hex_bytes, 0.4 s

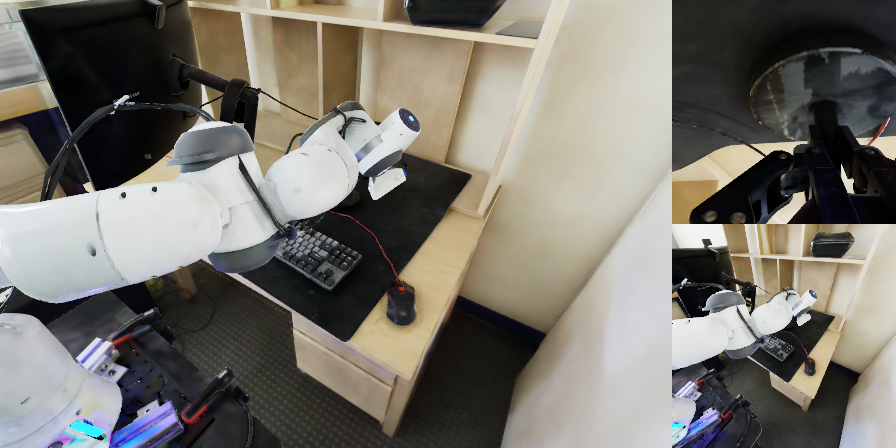R 24 569 877, -43 81 41, -70 0 -72, 17. Camera 631, 0 63 77, 100 -1 0

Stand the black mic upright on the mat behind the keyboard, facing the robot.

7EC7FC80D800800800FEB
